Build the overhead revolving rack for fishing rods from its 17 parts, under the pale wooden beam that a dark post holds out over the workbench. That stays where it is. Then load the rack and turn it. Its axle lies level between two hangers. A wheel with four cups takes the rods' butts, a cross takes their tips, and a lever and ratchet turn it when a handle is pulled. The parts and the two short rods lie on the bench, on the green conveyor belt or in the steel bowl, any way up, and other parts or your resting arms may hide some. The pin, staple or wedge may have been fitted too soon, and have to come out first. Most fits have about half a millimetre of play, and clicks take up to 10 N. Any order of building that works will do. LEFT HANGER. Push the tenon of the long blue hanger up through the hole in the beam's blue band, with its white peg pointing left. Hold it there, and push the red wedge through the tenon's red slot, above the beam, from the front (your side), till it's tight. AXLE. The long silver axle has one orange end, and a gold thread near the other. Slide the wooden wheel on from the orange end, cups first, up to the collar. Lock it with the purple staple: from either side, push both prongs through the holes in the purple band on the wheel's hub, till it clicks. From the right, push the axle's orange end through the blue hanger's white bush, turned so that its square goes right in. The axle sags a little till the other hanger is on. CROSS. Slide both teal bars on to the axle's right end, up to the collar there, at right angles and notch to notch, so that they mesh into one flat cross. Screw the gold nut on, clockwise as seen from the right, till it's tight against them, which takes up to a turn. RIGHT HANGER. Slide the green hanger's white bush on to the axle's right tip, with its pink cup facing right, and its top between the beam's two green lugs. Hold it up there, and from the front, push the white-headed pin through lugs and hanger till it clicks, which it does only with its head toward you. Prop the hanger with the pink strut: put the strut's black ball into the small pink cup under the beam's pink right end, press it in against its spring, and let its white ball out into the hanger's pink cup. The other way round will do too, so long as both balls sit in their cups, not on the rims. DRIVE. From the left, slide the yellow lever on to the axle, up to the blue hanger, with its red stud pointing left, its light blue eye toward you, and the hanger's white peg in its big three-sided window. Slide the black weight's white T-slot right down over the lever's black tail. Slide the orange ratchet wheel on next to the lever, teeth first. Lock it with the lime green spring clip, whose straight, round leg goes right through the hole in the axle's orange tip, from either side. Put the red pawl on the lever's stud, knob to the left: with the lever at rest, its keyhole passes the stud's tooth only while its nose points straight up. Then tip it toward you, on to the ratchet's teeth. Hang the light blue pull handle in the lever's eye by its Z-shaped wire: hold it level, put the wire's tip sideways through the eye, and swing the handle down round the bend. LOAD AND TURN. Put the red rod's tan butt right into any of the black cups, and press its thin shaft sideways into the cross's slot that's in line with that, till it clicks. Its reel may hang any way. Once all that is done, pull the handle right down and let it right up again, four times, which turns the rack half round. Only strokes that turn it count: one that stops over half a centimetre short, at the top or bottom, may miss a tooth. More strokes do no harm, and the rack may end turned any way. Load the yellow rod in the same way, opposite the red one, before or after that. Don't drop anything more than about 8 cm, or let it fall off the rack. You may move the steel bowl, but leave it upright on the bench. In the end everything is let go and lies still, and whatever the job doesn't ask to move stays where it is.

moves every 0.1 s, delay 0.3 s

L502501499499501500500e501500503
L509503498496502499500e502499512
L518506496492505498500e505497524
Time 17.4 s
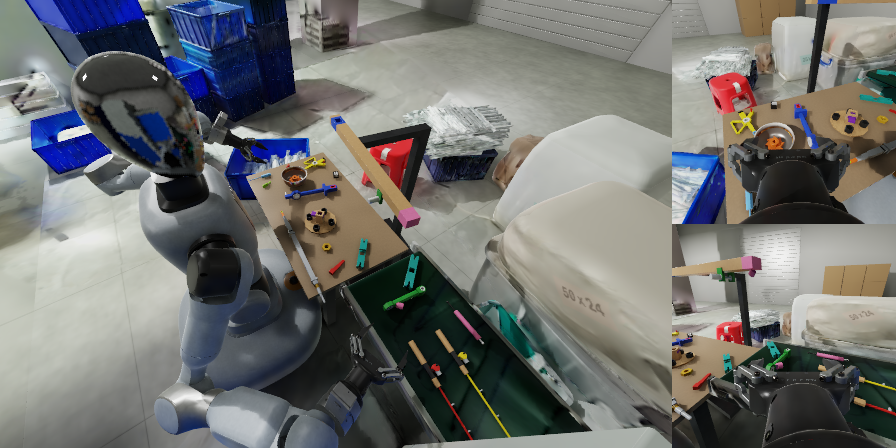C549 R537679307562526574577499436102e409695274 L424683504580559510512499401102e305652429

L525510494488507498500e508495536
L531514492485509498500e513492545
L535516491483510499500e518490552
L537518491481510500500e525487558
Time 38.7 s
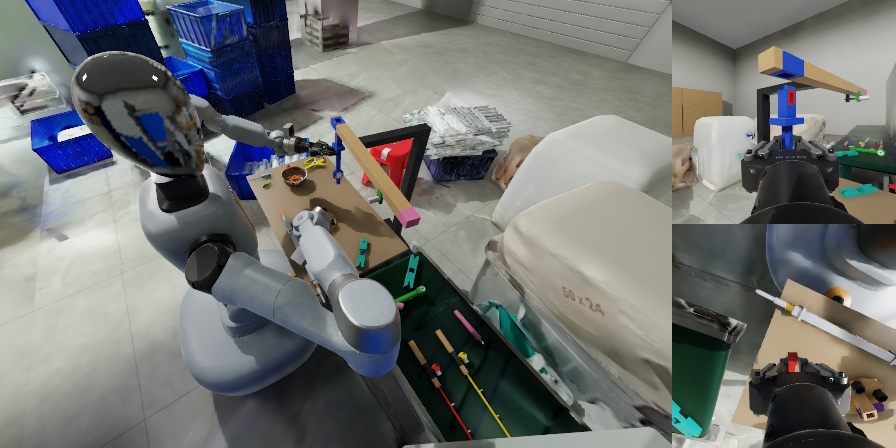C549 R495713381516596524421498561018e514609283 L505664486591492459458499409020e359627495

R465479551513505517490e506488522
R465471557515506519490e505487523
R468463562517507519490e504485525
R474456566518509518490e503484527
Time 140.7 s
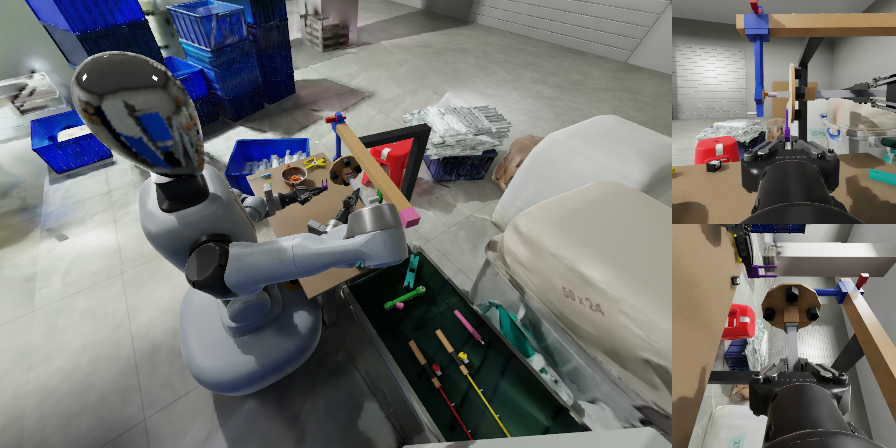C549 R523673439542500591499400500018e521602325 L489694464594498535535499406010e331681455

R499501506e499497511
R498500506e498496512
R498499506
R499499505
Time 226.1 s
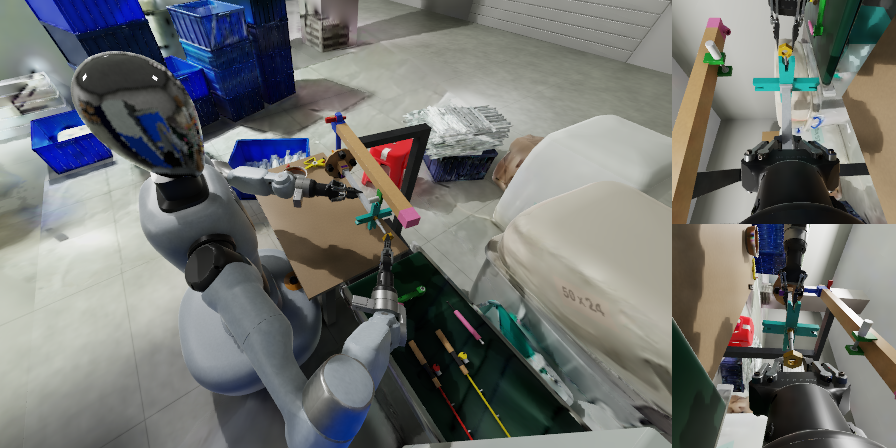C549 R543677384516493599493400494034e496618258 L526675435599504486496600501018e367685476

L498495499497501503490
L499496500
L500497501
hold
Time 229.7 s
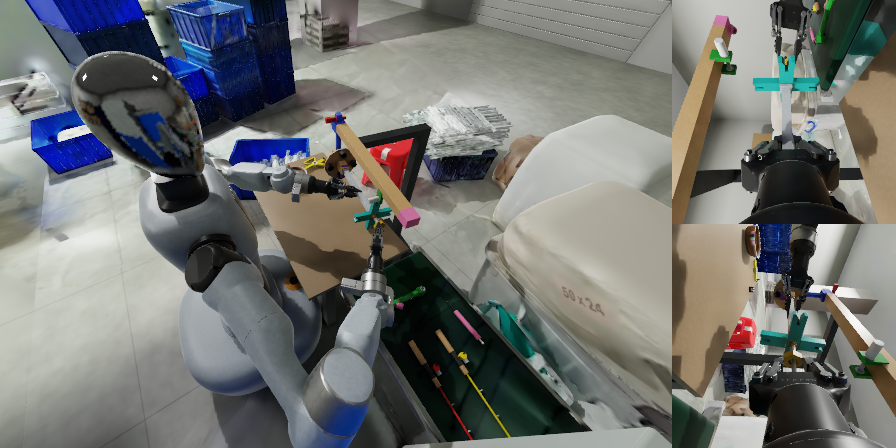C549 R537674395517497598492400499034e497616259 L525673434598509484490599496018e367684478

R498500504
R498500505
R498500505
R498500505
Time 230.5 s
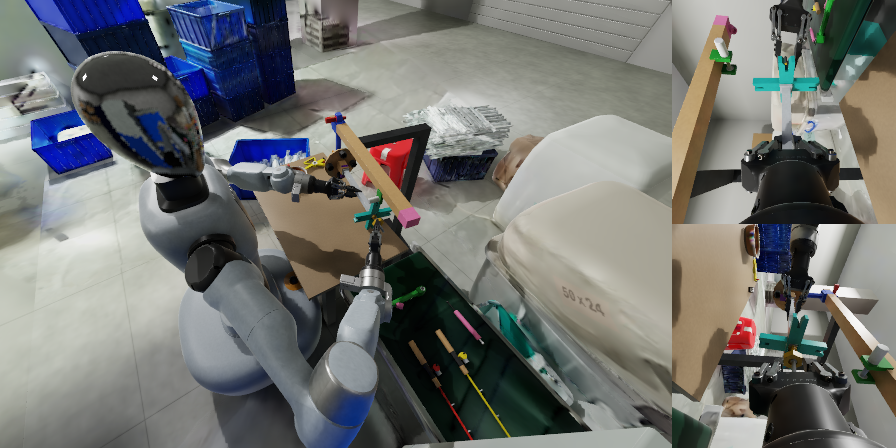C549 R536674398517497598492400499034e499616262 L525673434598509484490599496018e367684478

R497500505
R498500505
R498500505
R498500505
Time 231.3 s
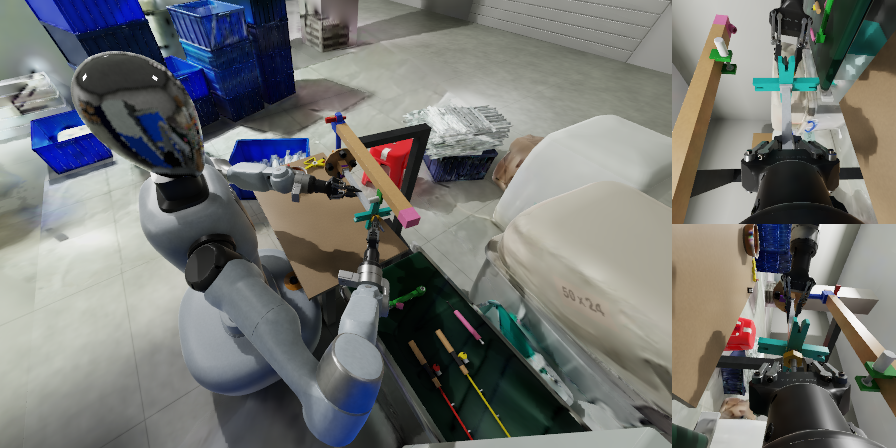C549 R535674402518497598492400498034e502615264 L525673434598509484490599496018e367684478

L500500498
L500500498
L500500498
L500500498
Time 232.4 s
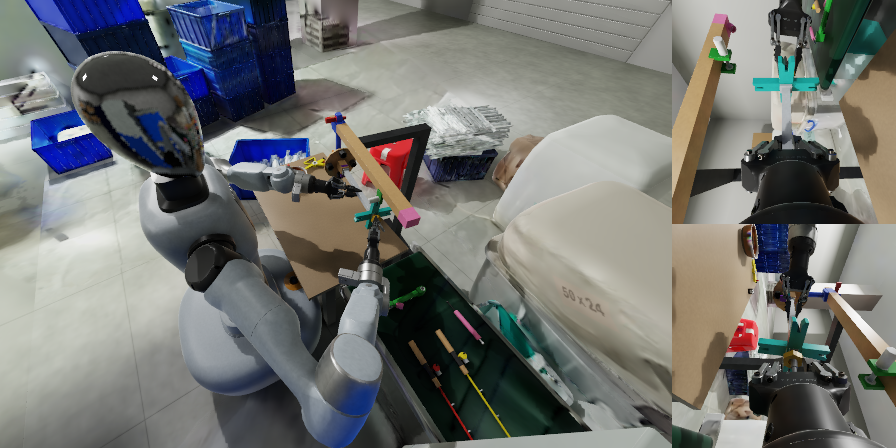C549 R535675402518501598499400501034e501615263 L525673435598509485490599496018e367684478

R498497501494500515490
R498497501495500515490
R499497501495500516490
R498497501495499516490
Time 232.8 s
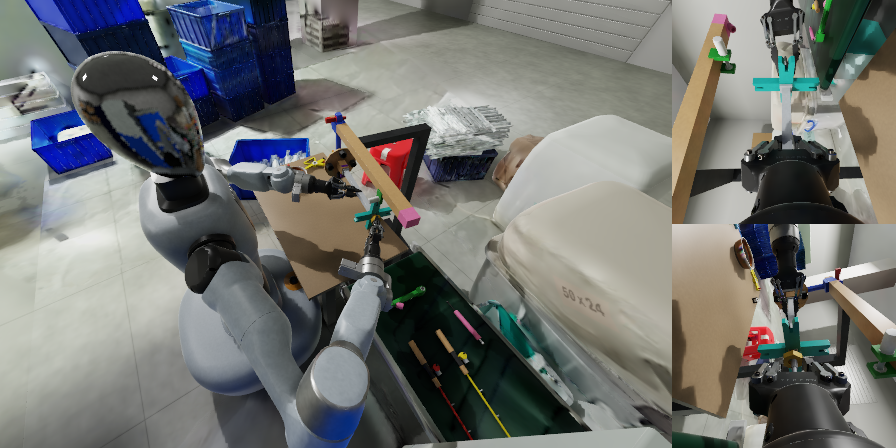C549 R535675402517514598522403510034e495613259 L525674435598509485490599496018e367684478

R498497501495499515490
R499498501494499515490
R499498501494499515490
R499498501494499515490
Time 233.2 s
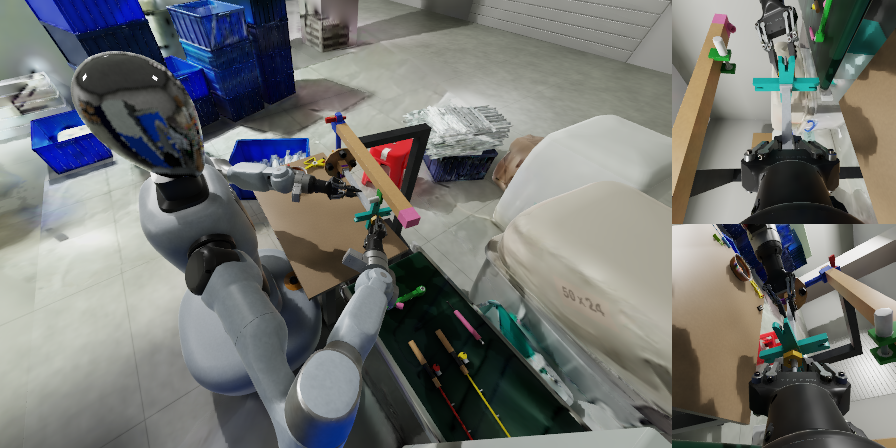C549 R534675402512525596545412517034e493611257 L525673435598509485490599496018e367684478

R500498501494500515490
R500499501494500515490
R500499501494499515490
R500499501494499515490
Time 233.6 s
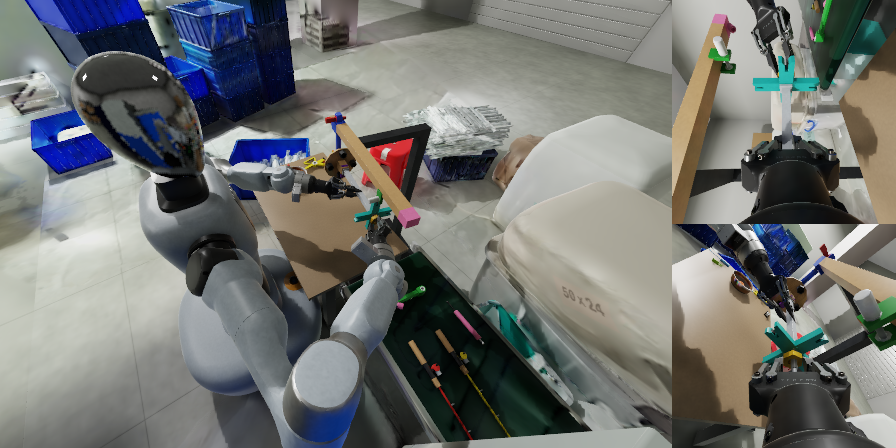C549 R534674402505535594564427524034e494606259 L525673435598509484490599496018e367684478

R500499501494499515490
R500499502496500508490
R500500502
hold
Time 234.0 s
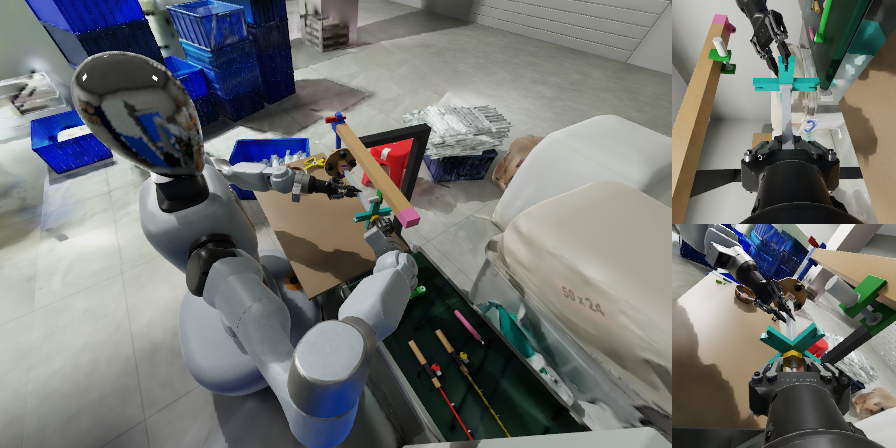C549 R534674402495543590579446530034e496600264 L525673434598509484490599496018e367684478

hold
hold
hold
hold
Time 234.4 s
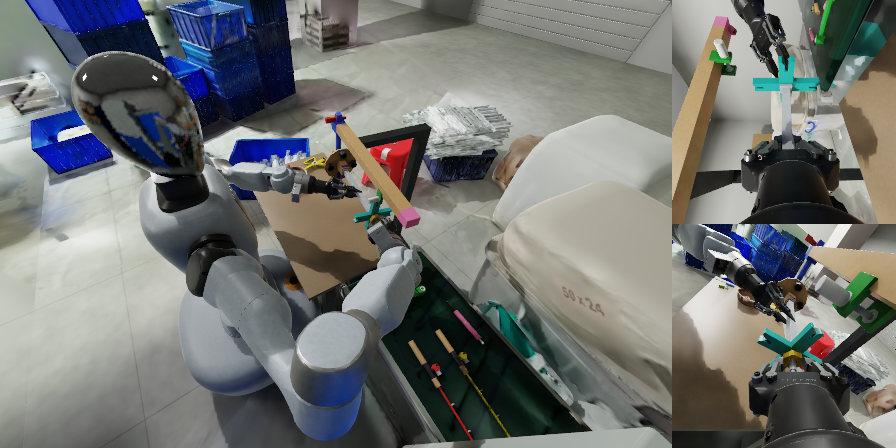C549 R534674402493545589581450531034e497598265 L525673434598509484490599496018e367684478

R500501500500500501514
R500501500500500501512
R500501499500500500511
hold
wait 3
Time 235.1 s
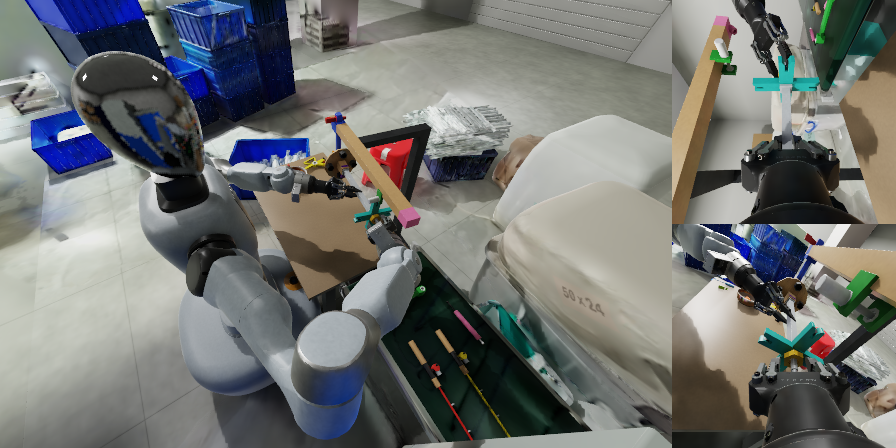C549 R534674402493545589581450531045e497599266 L525673434598509484490599496018e367684478

R500500500505498505500
R500500500509495509500
R504505498509495511500
R504505499509496512500
R504506500509496511500e516526508
R503507500509495511500e515531507
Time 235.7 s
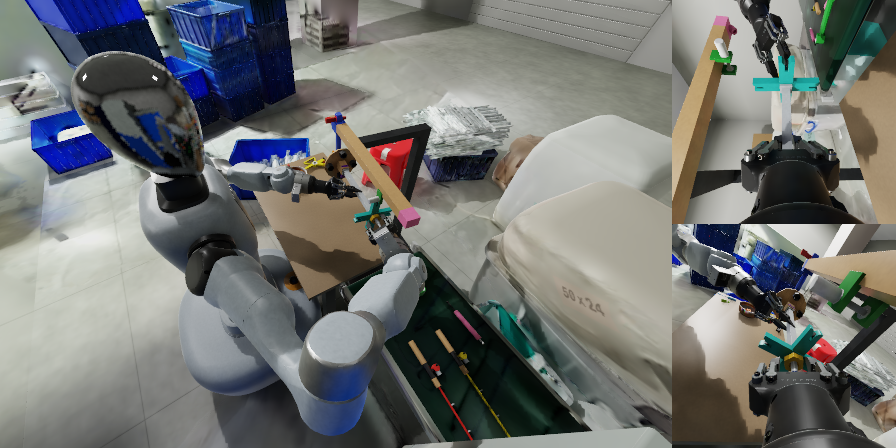C549 R533673402485535592583454531045e500601267 L525673434598509484490599496018e367684478

R504504500510495512500
R503505500510495512500
R502507500509495511500e510542505
R503507500510496511500e506551501
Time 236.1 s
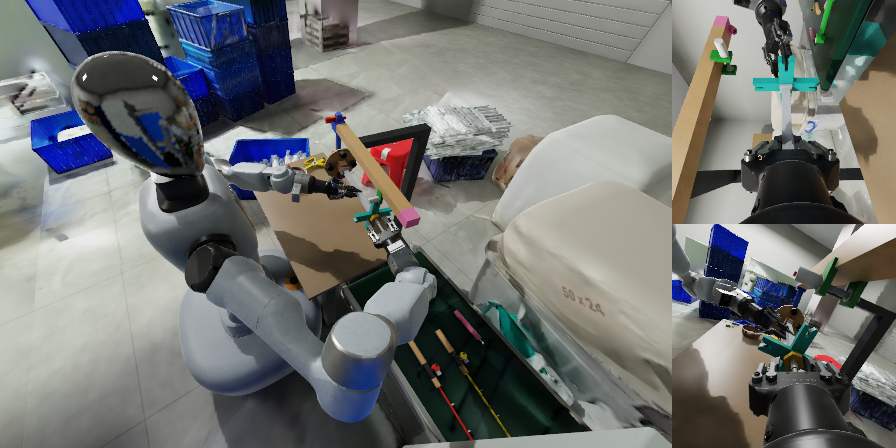C549 R533673402473518595588464531045e506611271 L525673434598509484490599496018e367684478

R505504500506499507460
R503504500502500503460
R500500500500500500465
R500500500500500500465
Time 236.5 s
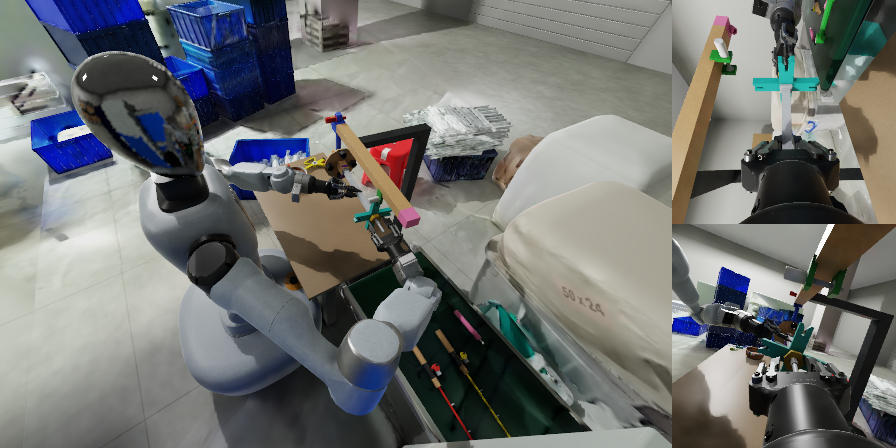C549 R534673403465501594590473534040e510624273 L525673434598509484490599496018e367684478

R500500500500500500465
hold
hold
hold
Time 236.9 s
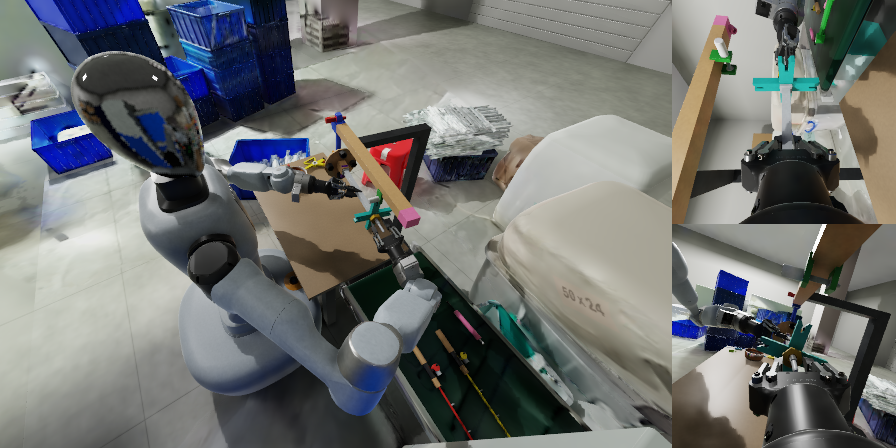C549 R534674402465500594591474533035e510626273 L525673434598509484490599496018e367684478

hold
R500500500496500512490
R499500502491500524490
R498500503490500527490
R498500503490499527490
R498501503490499527490
R497500505490499526490
R498500504490500527490
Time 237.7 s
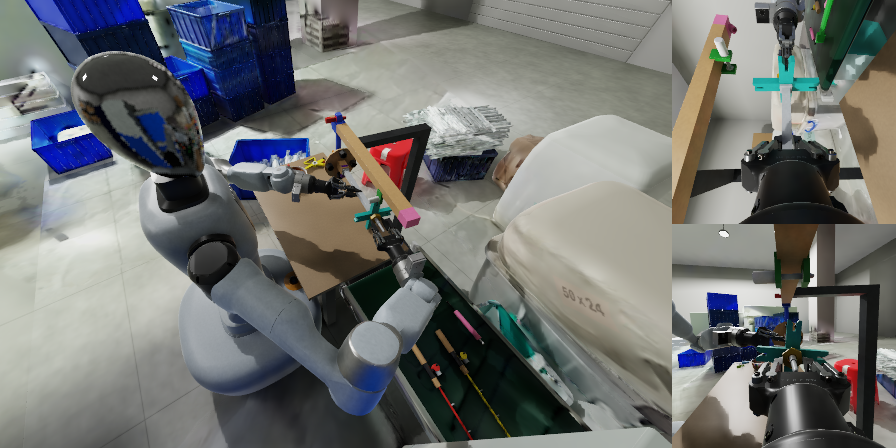C549 R534674403466499594594509534035e510626273 L525673434598509484490599496018e367684478

R497500503490499527490 L499500498
R497500502490499527490 L499500498
R497500502490499527490 L499500498
R497500502490499526490
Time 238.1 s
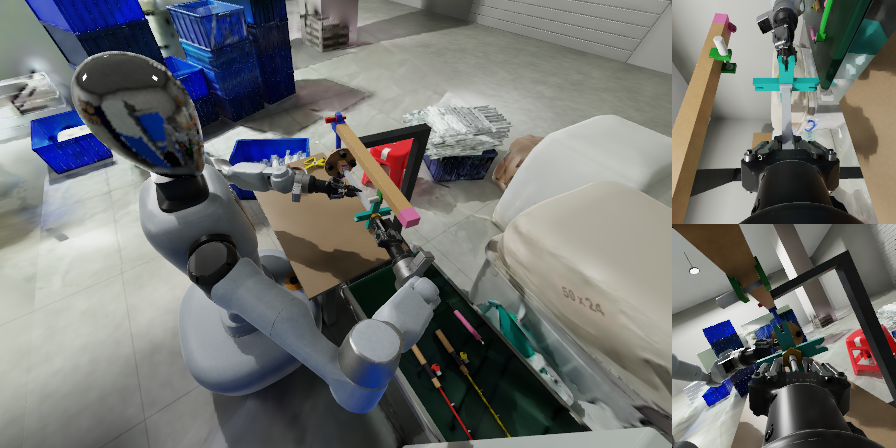C549 R534674404466499594581550530035e510625274 L525673435598509485490599496018e367684478

R498500502490499526490
R498500502490500527490
R498501502490500527490
R498501502490499526490
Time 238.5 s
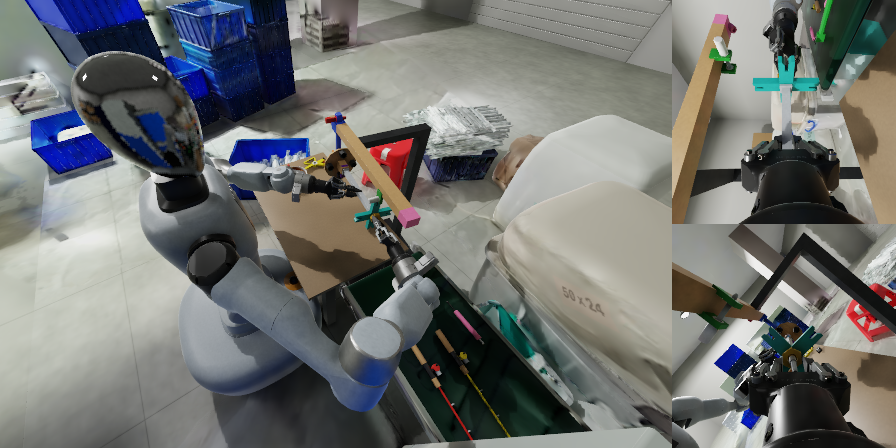C549 R534674404466499594554582520035e511624275 L525673435598509484490599496018e367684478

R498501502490499526490
R499501502494499515490
R499501501498499503490e503492506
Re503492506
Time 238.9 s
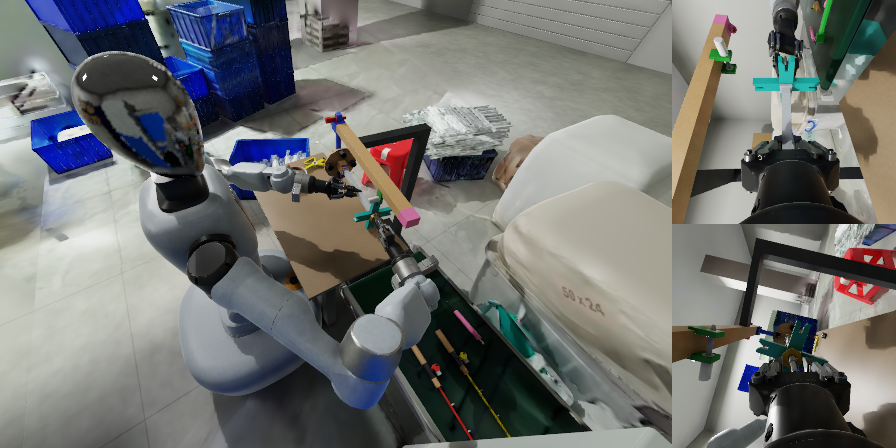C549 R534674404466499594516598507035e511622275 L525673434598509484490599496018e367684478

hold
R500500500
hold
hold
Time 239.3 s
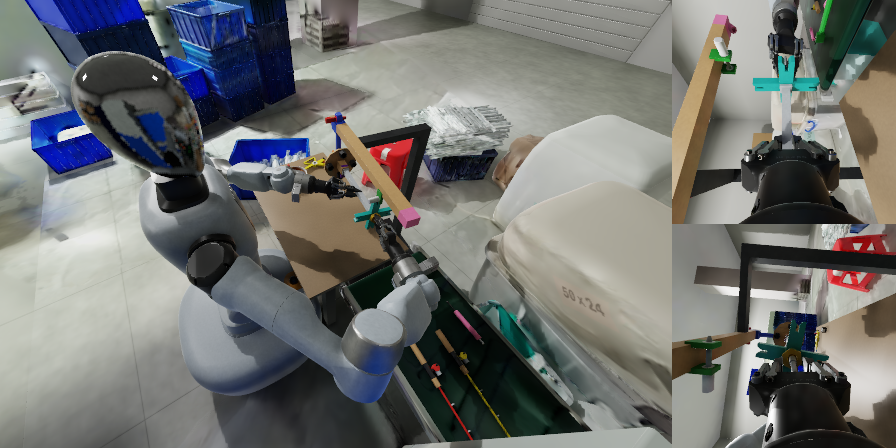C549 R534674404466499594508600504035e512620277 L525673434598509484490599496018e367684478

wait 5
R500500500500500500514
R500500500500500500511
R500500500500500500510
L501501503
L501501503
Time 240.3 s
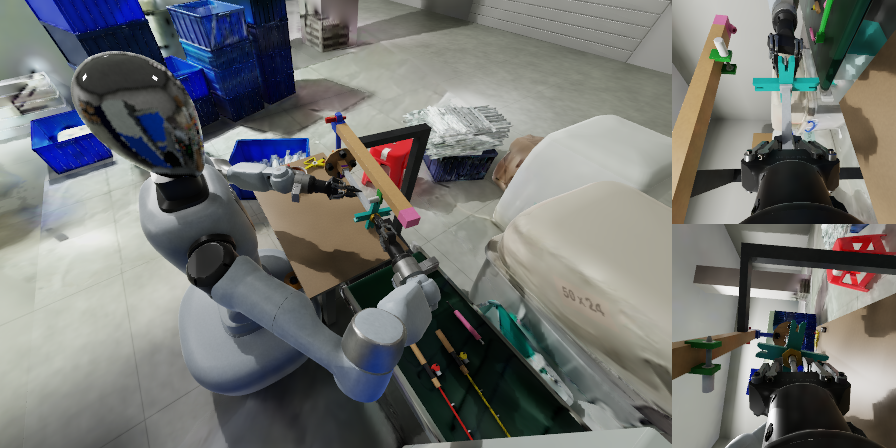C549 R534674404465499594509600504039e512620277 L525673434598509484490599496018e367684478

L501501502
L501501502
R500500500507500482500 L501501502
R500500500514500463500
R500498499517501457500
R501499499517501457500
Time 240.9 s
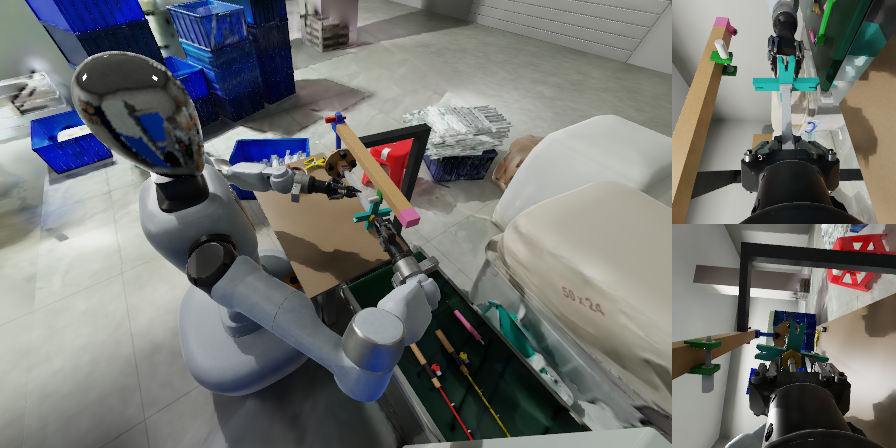C549 R533674404465500594514599505045e512620277 L525673434598509484490599496018e367684478

R499499500516500458500
R499499500516500458500
R501498499517500458500
R501500499516500457500
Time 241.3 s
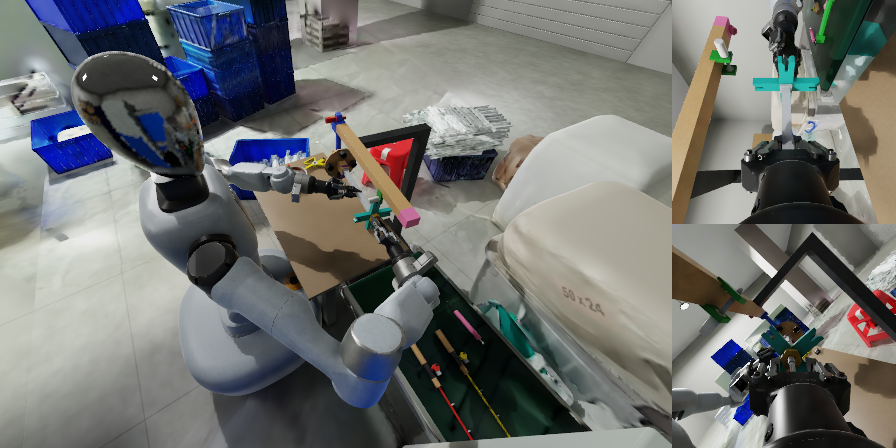C549 R534674404465500594569567526045e511622275 L525673434598509484490599496018e367684478

R502500500516501457500
R502498500516501458500
R501499499509500477500
R502498498503500496500e496513493
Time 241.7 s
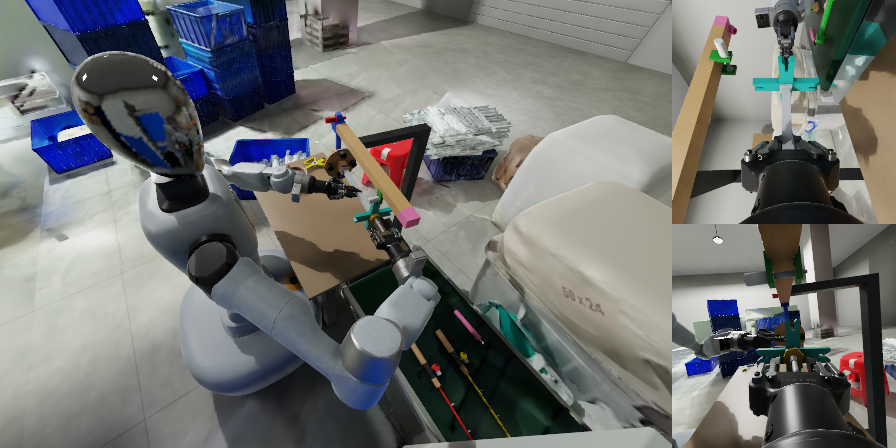C549 R533674404465500593593504535045e511624275 L525673434598509484490599496018e367684478

R501500499501500500460e496512493
R502500499501501500460
R501501499500501500462
R500501499500500500462
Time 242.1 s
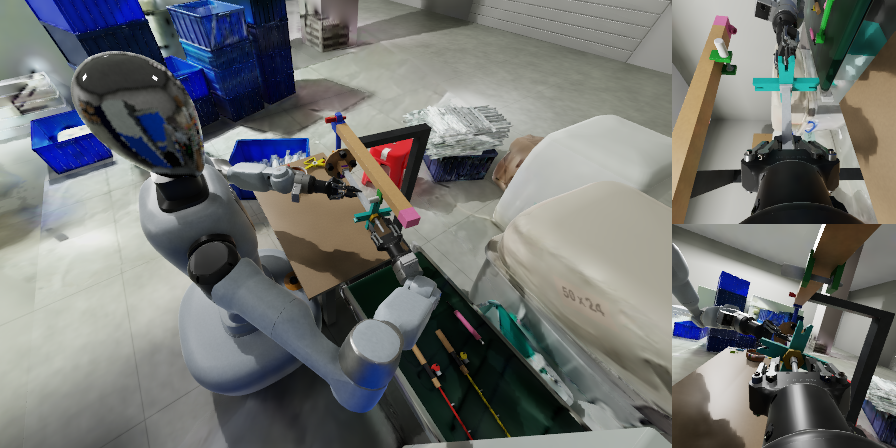C549 R533674404464499593590474534042e510626274 L525673434598509484490599496018e367684478

R500501499500500500462
hold
hold
hold
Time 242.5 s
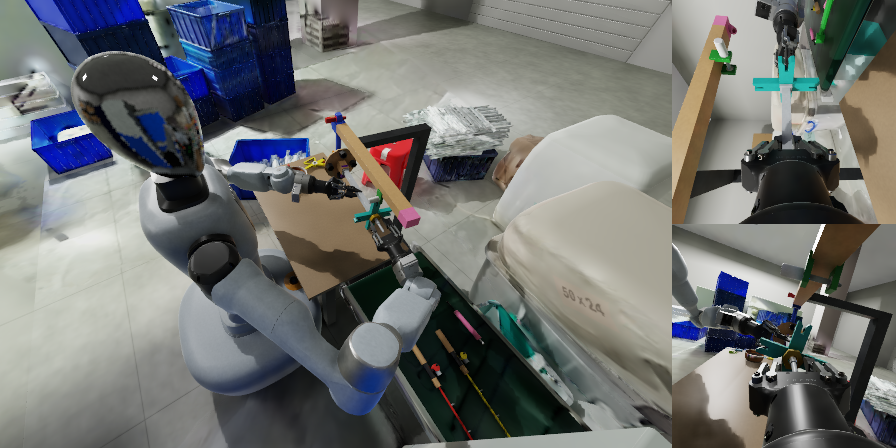C549 R533674404465499594590474534038e510627273 L525673434598509484490599496018e367684478

hold
R500500500496500509490
R500500501493500519490
R499500502492500522490
R498500504492500522490
R497499505492499522490
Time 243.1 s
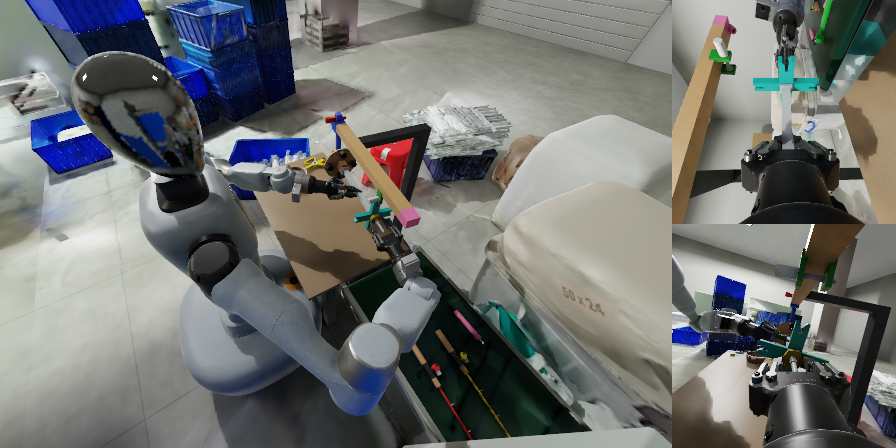C549 R534674404465499594593484534038e510628273 L525673434598509484490599496018e367684478

R497499504492499522490
R497500504492499521490
R497499503492499521490
R497499503492499522490
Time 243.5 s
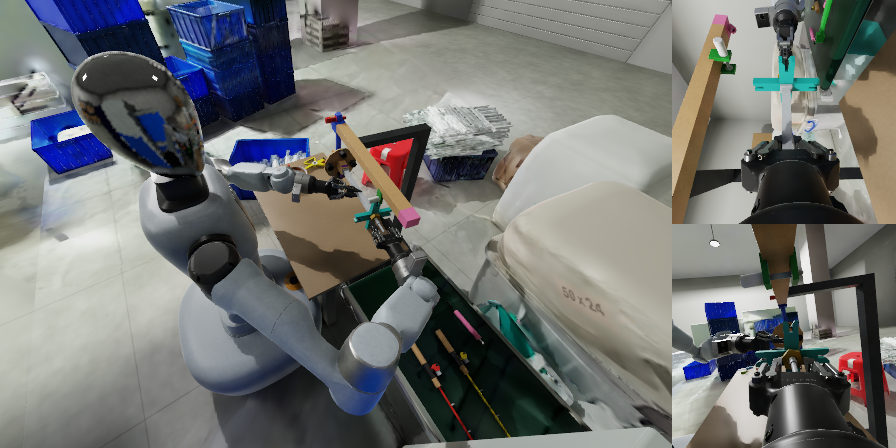C549 R534674405466499594592519534038e510627273 L525674434598509484490599496018e367684478

R497499503492499522490
R497499503493499522490
R497499502493499522490
R497499502492499522490e503492505
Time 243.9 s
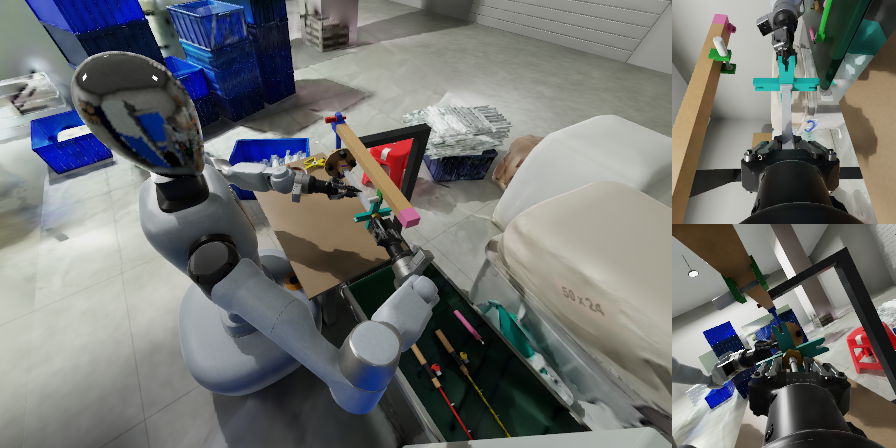C549 R534674405466499594581551529038e510626274 L525674435598509484490599496018e367684478

R497499502492499521490e503492506
R497499503492499521490
R498499503492499522490
R497499503492499522490
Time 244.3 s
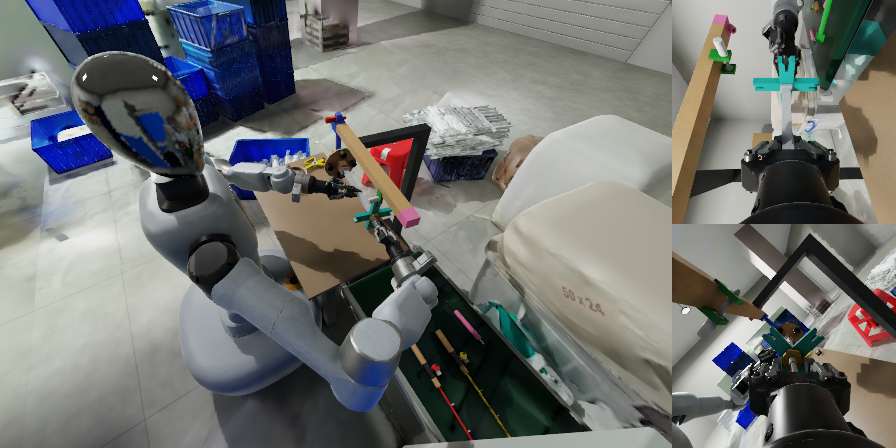C549 R534674405466498594559578522038e511625275 L525673434598509484490599496018e367684478

R498499503492499521490
R498499502492499521490
R498499502492499521490
R498499502496499512490e505488510
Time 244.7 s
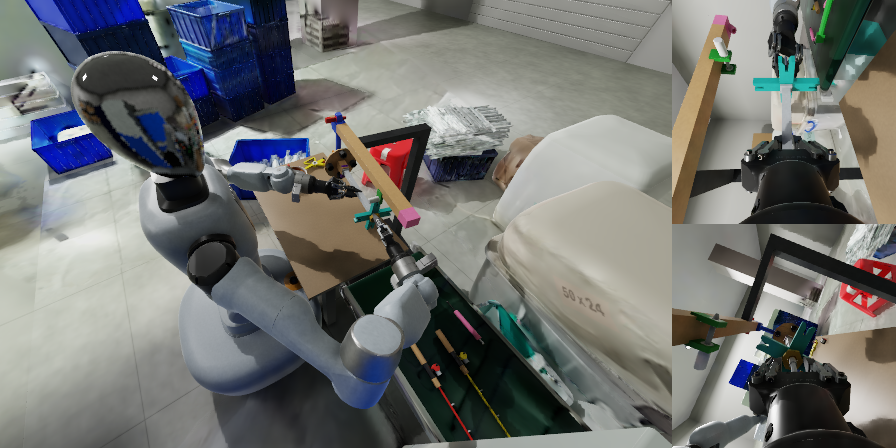C549 R534674405467499594530595512038e511623276 L525673434598509484490599496018e367684478

R498499502499499503490e505489509
R498500502
R498499502
R500500500
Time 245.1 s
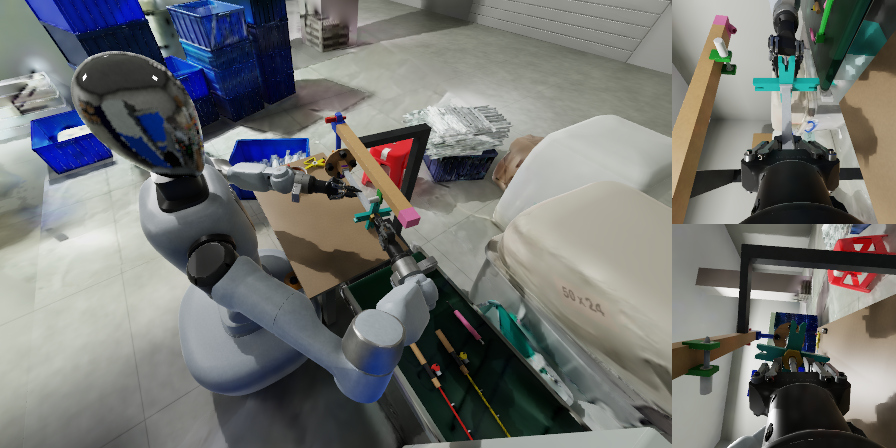C549 R533674405466498594508600505038e512621277 L525673434598509484490599496018e367684478

hold
hold
hold
hold
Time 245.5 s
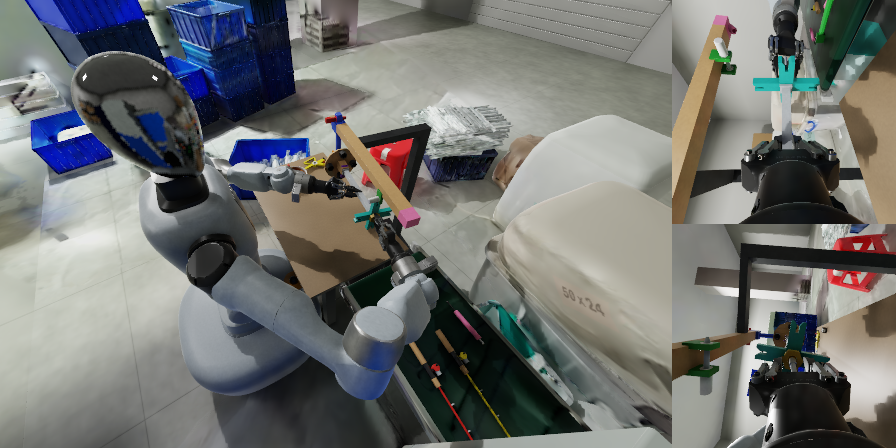C549 R533674405466499594508600504038e512620278 L525673434598509484490599496018e367684478

hold
hold
hold
R500500500500501500514
R500500500500501500508
R500500500500500500506
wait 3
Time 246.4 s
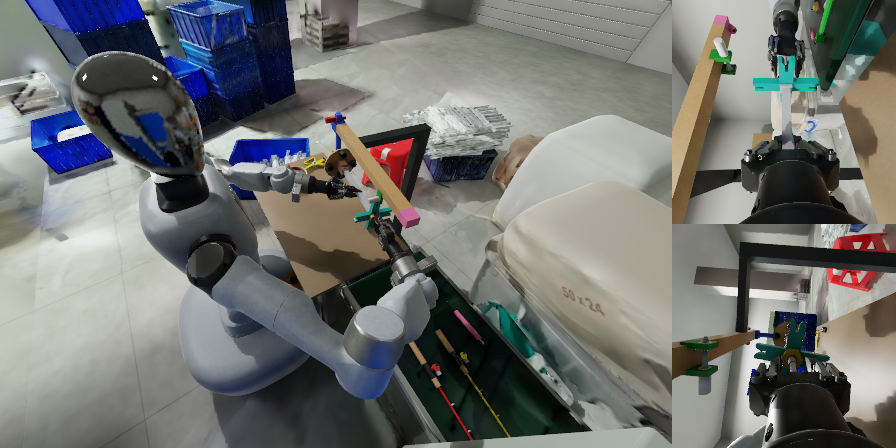C549 R533674405466499594508600504046e512620278 L525673434598509484490599496018e367684478

R500500500507501481500
R500500500514501462500
R500498499517500457500
R500498500516500457500
R501499500516501458500
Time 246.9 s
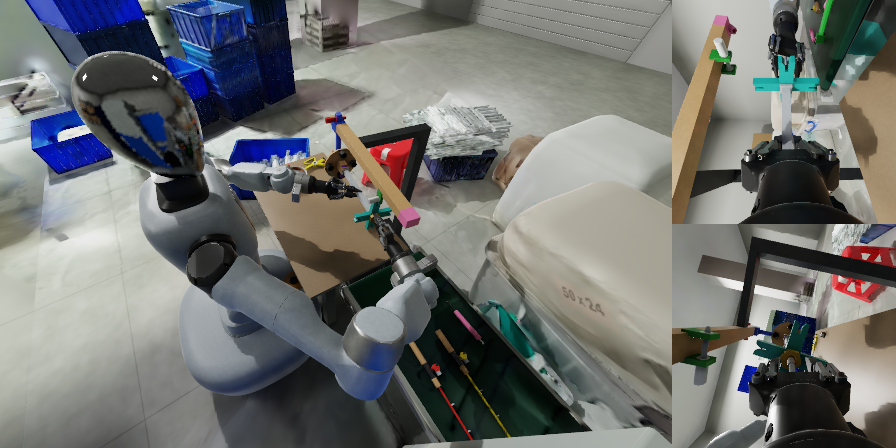C549 R533675405466500594528595510046e512620278 L525673434598509484490599496018e367684478

R500498499516500457500
R499499499516500457500
R502498500516501457500
R501500500516501458500
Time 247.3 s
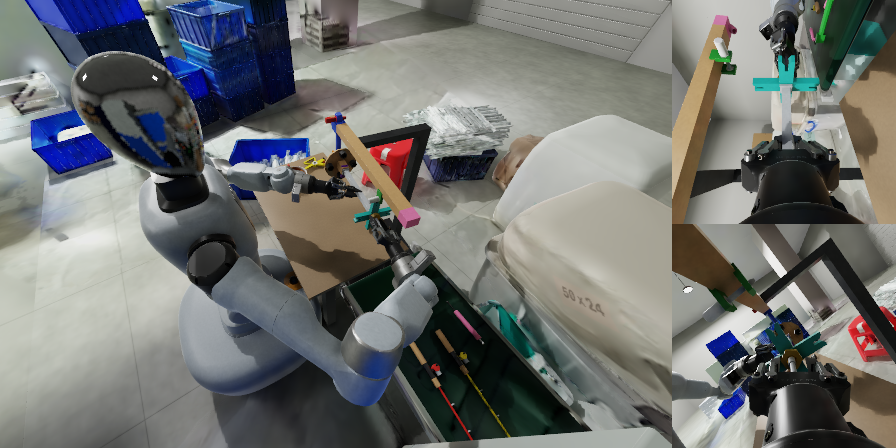C549 R533674405466499594579554529046e512623276 L525673434598509484490599496018e367684478

R501499500516501457500
R501499498509500476500
R501496497503500495500
R502499498500500500460e496509494
